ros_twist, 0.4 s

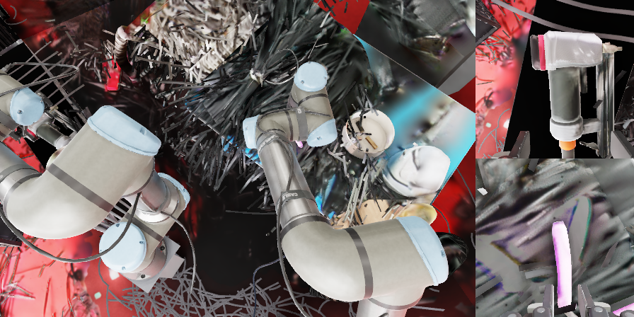R 580 97 561, 0 0 -100, -78 63 0, 26. L 138 711 640, 0 0 -100, 100 -5 0, 75. Camera 78 -17 1697, 26 17 -95, 54 -84 0

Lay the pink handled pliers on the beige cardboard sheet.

right_twist: {linear: {x: 0.001, y: -0.001, z: -0.009}, angular: {x: 0.00, y: 0.00, z: 0.00}}
right_gripper: {position: 0.027}
left_twist: {linear: {x: 0.000, y: 0.000, z: 0.000}, angular: {x: 0.00, y: 0.00, z: 0.00}}
left_gripper: {position: 0.075}
